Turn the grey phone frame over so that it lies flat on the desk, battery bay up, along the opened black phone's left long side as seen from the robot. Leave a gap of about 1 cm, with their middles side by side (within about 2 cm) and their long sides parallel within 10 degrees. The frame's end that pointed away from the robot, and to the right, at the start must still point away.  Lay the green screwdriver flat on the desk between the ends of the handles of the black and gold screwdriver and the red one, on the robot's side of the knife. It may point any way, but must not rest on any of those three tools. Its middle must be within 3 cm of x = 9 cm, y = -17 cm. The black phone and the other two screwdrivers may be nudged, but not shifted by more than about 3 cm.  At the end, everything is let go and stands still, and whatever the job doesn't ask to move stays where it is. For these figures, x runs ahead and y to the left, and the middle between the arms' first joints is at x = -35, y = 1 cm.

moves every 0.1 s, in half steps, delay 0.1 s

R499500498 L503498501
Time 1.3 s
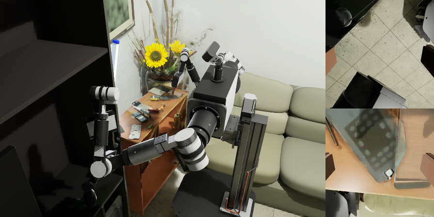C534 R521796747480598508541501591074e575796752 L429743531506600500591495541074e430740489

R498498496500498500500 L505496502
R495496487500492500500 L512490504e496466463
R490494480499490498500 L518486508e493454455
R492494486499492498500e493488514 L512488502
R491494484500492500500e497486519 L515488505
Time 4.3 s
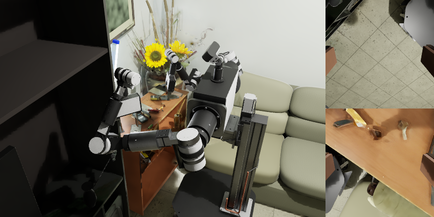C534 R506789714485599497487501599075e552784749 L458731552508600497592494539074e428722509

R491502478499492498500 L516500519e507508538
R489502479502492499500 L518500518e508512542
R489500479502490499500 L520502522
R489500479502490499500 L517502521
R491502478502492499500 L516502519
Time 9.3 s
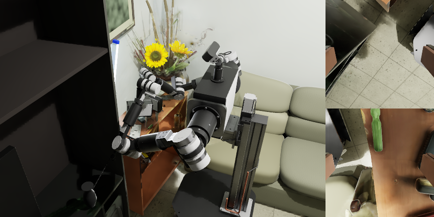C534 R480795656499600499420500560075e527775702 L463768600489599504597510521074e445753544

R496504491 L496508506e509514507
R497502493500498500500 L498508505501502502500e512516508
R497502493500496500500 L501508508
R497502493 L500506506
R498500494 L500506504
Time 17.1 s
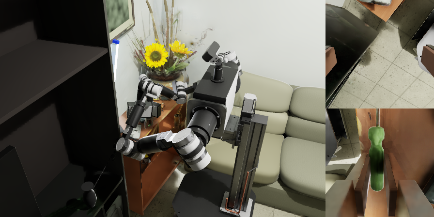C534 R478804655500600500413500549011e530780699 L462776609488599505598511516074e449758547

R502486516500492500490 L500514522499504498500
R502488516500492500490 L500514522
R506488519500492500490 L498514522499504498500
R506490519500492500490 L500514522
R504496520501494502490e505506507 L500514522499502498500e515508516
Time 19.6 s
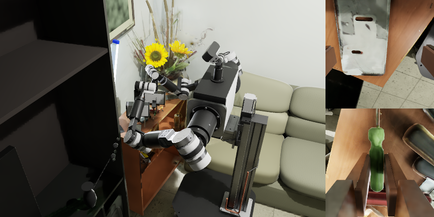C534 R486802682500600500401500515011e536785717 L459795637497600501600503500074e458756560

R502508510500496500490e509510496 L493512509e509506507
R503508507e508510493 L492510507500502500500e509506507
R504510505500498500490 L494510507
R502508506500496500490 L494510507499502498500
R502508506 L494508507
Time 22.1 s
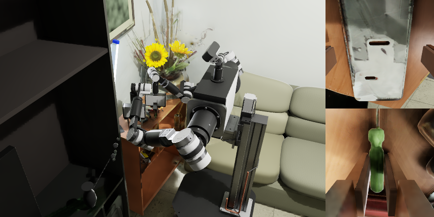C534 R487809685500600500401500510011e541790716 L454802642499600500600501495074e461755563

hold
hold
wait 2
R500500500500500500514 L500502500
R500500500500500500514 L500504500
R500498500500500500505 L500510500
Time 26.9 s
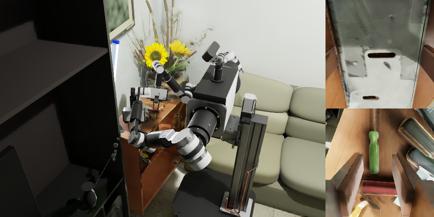C534 R486797685490599486401491510036e542790716 L454809642500600500600500496069e462759563

R500498500497498503540 L500494500
R500498500496496506527 L501488502
R501494502496494510510 L501482502502496499490
R502492504494492513500 L505480507503490497490
R502490504492490516500 L508480510503486497490
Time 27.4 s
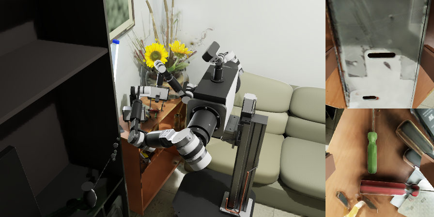C534 R486796685484597482401485506073e544792717 L454806643501600501600499499069e463758563

R503488503490488517500 L512482513503480497490
R503488503490488519500 L515484516505478496490
R502488504490488519500 L516484517507476495490
R504490505490488519500 L516484517507476495490e496492502
R504488505490488519500 L518486517504476494490e494488500
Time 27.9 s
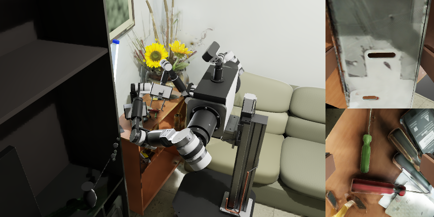C534 R487793686470591471406467497074e551797721 L458801647505600506598494520069e464758565

R504488505490488519500 L512484514504476494490
R503488503490488519500 L515484516505476496490
R503488503490488519500 L516486517505476496490
R504488505490488519500 L516486517507476495490e493492499
R504488505490488519500 L515484516507476495490
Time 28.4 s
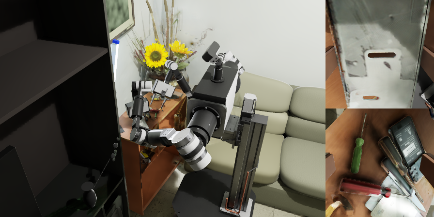C534 R488789687457580457415449489074e561802723 L463797652508599512589488544069e464756566

R504488505490488519500 L513484516504476494490
R504488505490488519500 L516484517504474494490
R503488503490488519500 L515484516505476496490
R504488500490488519500 L515484516505476496490
R506488500490488519500 L516484517507476495490
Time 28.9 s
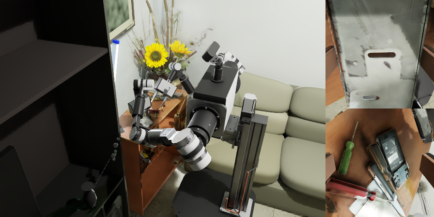C534 R488786688450566445428433485074e570807724 L467793657509598519575481564069e464756566

R506488498490488517500 L516484517508478493490
R505490496490488517500 L513486516511482489490
R506490493490488519500 L514486518516484487490
R506488493490488519500 L514486518522488485490e480522467
R506488493490488519500e532512498 L514486518526492483490e472524457
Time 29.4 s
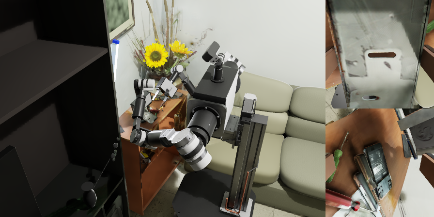C534 R489783686447553434441421484074e578810722 L471789662516593534562464570069e464761563

R506488493490490519500e532512498 L510486513527492481490
R504490494490490519500 L513486516529494480490
R506490493490488519500 L513486516529494480490
R506488493490488519500 L513486516529494480490e490538454
R506488493490488519500 L513486516527494481490e488534453
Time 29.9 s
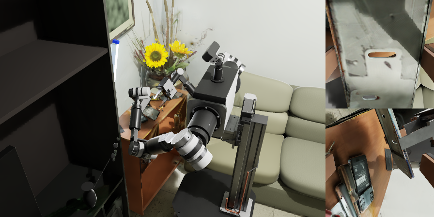C534 R490780684447537423458410485074e584813719 L475784667529576559549435559069e463772552

R506488493490488519500 L510488513527494481490
R504488494490488519500 L513486516529494480490
R504488494490490519500 L512488514527494481490e512542465
R503492497494494511500 L507494508514496488490e492516471
R503492497495494509500 L504496505511496491490
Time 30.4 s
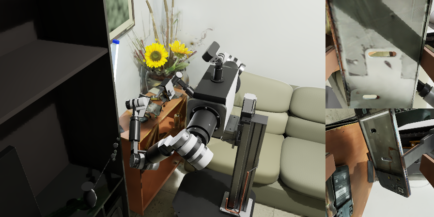C534 R491778682451522415475404490074e586814715 L477781671536553576533416543069e465783542

R505490496494492513500 L507486512520496485490
R503492497494494513500 L508492510518496486490
R503492497494494511500 L507492508515496490490e504518477
R504492498494494511500 L507490508515498490490e499514477
R504492498496494510500 L505494507513498490490
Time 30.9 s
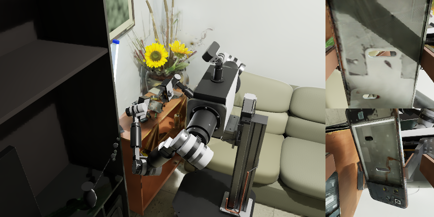C534 R492776681455513411485401493074e585814714 L479778674539537584523407530069e468789538

R504492498495496509500 L505494507511496491490
R502492499497496508500 L506494504511496491490
R502494499499496507500 L506494504511498491490e500508483
R502494499497498508500 L504494505510498492490e491502484
R502496499496498506500 L502496504509498494490
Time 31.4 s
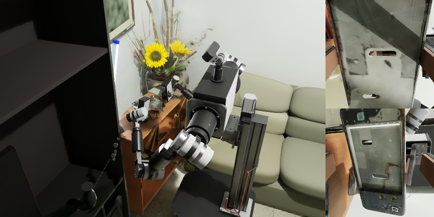C534 R493775680459506409493400496074e585814712 L481776676539523589514403519069e471793535

R503496501 L503496503507498495490
R503494501498498505500 L503496503507498495490
R501496502 L503496503507500495490
R501496502e506500509 L503496503505500496490e493500492
R503496501500500504500e506500510 L501496502505498496490e492498490
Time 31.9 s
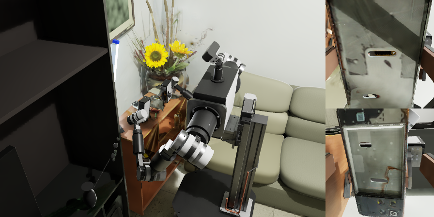C534 R493775680460504408495400498074e584814712 L482775677539516591509401513069e473795534

R503498501 L500498500505498496490
R500496500499498503500 L503496501506500498490
L502496504505500496490
R502498499498498505500 L502496504505498496490
R501498497 L503496501505498496490
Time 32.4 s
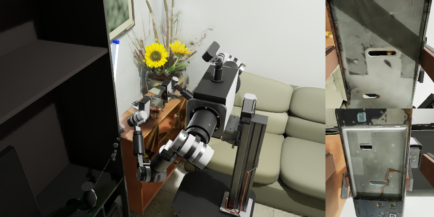C534 R493774680461502408498400498074e585814713 L482775678538511592507401510069e473796533

L503496501505498496490e497502493
Le490496491
R500498500499498503500 L500498500504500498490
R502498499 L501496502505500496490
R501498497499498503500 L501496502505500496490
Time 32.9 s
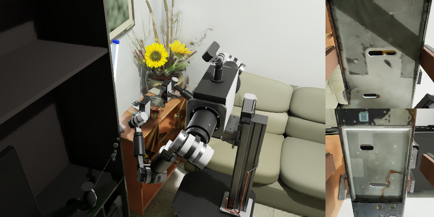C534 R493774679462501408499400499074e584814712 L483774679538506592503400505069e474796532

hold
hold
hold
hold
R499500498
R497500497
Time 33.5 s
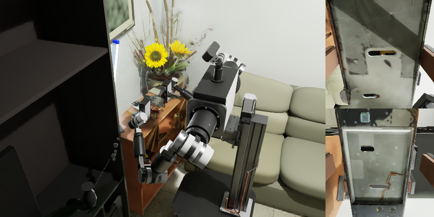C534 R493774679463501407500400500074e584814712 L483773679538505592503400504069e475797532

R495500493
R496500491
R497500493
R495500493
R495500493
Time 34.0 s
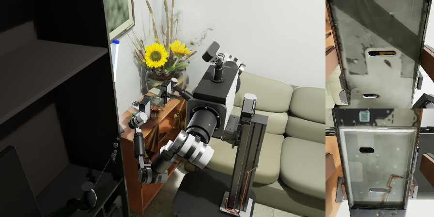C534 R492774677463501407500400500074e584814711 L483773679538505592503400504069e475797532

R498500494
R498500494
R498500494
hold
R499500498
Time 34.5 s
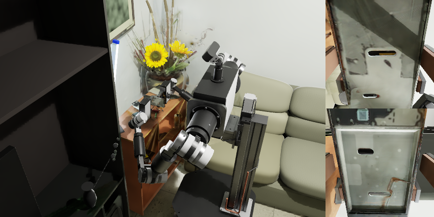C534 R491774676463501407500400500074e583814710 L483773679538505592503400504069e475797532

R498500496
R498500494
R498500494
R498500496e505500507
R498500496e506500509
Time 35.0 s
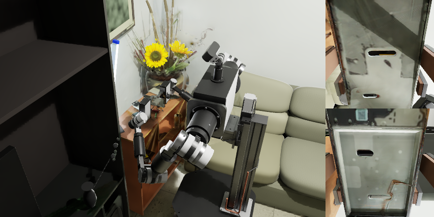C534 R491774675463500407500400500074e583814710 L483773679538505592503400504069e475797532

R498502496
R498500494
R498500494
hold
hold
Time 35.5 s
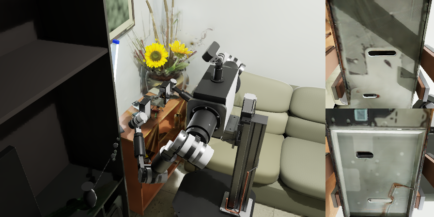C534 R491774674463501407500400500074e584814711 L483773679538505592503400504069e475797532

hold
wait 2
R500500500499500503488
R500500500499500503488
R500500500500500500493
R500500500500500500493
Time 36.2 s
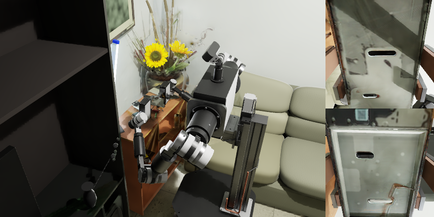C534 R491774674463500407501400500069e584814710 L483773679538505592503400504069e475797532

R500500500500500500493
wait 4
L500500500500500500514
L500500500500500500506
hold
hold
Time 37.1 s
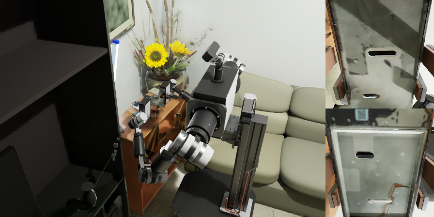C534 R491774674463500407501400500069e583814711 L483773679538505592503400504075e475797532

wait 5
R498500501 L499500498
R497500503 L498500494
R495502504502500499490 L497500493
R490506506507502495490 L495502489
R486508508510504492490 L494502485
R483510507513504490490 L495500483e487500479
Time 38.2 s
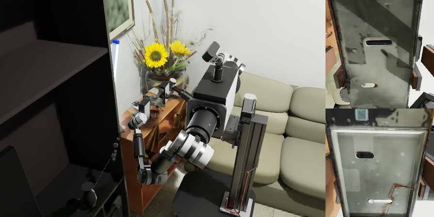C534 R488775675461505408497400495069e582813713 L482773676538505592503400504075e474798530

R479514506515504490490 L499498481e489502479
R478514509517504489490 L501498482
R478512509517504489490e482486540 L504498483
R478512509517504489490e481486538 L508498482
R480514508519504488490 L510498483
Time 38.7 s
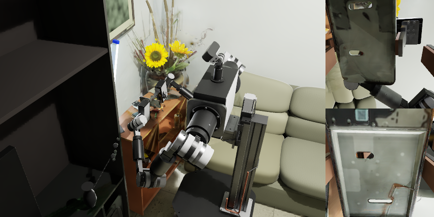C534 R482779677459527413484404478069e576810722 L483773671538505592503400504075e473799525

R478514509517506489490 L513498484
R478514509517506489490 L513498484
R478512509517504489490 L512498482
R478512509517504489490 L512498482e521516494
R478512509519506488490 L511498485e524516495
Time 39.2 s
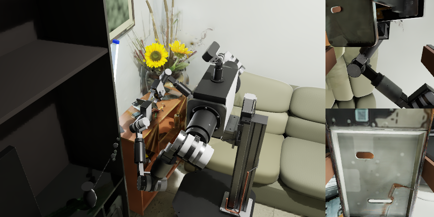C534 R476783680459546421471411463069e568805728 L486772666538505592503400504075e475801521

R478514509517506489490 L511494485
R478512509517504489490 L513496484
R477512507518504486490 L513498484
R477512507517506489490 L513498484
R479510502515504490490 L513496484e521514494
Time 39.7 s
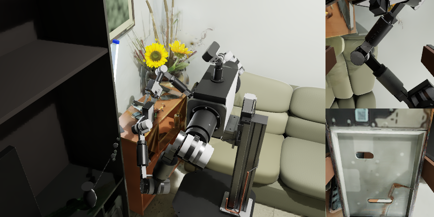C534 R471787682462561431460422452069e559799731 L489771662538505592503400504075e478804519

R481512497516504487490 L510496483e524514495
R482510492517506489490 L509496485
R482510488517504489490 L510498487
R482510483517504489490 L507500491
R482508482517504489490 L504500494
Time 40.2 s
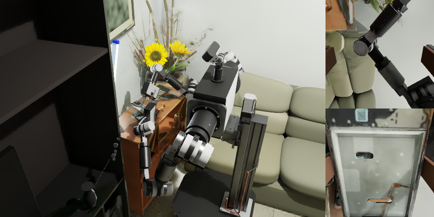C534 R465791679468577445448437442069e548791730 L492770659538505592503400504075e482807518

R484510483517504489490 L504498494
R484510483517504489490 L503500497
R484510483519504488490 Le513506506
R482508483517506489490 Le513506506
R482508483517506489490
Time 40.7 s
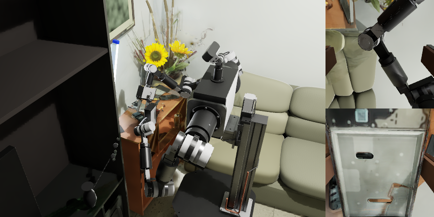C534 R461794675475588459439453436069e539784725 L492770658538505592503400504075e483807517

R484510483517504489490
R484510481516504487490e466474453
R484510481516504487490e466474447
R485508478515504490490
R484508483517504489490
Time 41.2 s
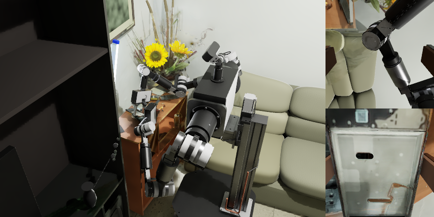C534 R457797669485596477431474432069e529775714 L492770658538505592503400504075e484807518

R484510483517504489490
R484510483517506489490
R484508483516506487490e474466446
R485508484517504489490e477468444
R492504486510500494490
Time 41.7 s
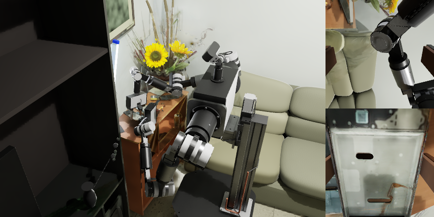C534 R453800665495600493426492433069e522767704 L492770658538505592503400504075e484807518

R494504490507500495490
R490508491509504494490
R490508491509502494490
R493508494505500496490
R494510496e499498477
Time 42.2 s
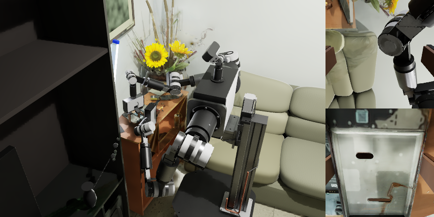C534 R451802663500600499425499434069e520762699 L492770658538505592503400504075e484807518

R492510497502502499490e501500476
R495510493
R497508497
R497508499
R497508499
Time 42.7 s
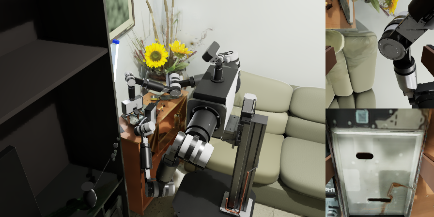C534 R449805662500600500425500434069e520763695 L492770658538505592503400504075e484807518

R498508501
R500508500
R499506498e502502484
R497504499e502502484
R499506498
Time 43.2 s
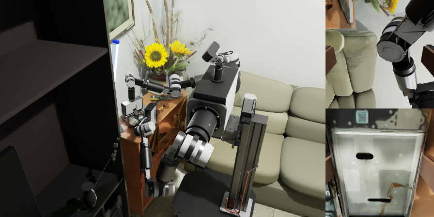C534 R449806662500600500425500434069e520763694 L492770658538505592503400504075e484807518

R500506500
R500504500
R500504500
R500506500
R500506500
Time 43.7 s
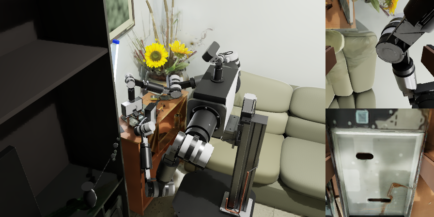C534 R449808662500600500425500434069e521764693 L492770658538505592503400504075e484807518

R500504500
R500504500
R500504500
R500504500e502502488
R501504502e503502486
